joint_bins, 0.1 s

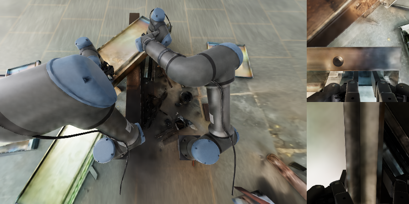R joints -62 -137 -63 -50 99 67, 798 79 291, 22 29 -93, -56 -74 -37, 56. L joints -62 -103 -112 -62 87 155, 492 350 257, -10 -11 -99, -79 61 1, 21. Camera 65 13 948, 33 0 -94, 1 -100 1

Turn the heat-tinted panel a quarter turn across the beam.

128 128 128 128 129 130 162 129 126 130 127 129 132 61
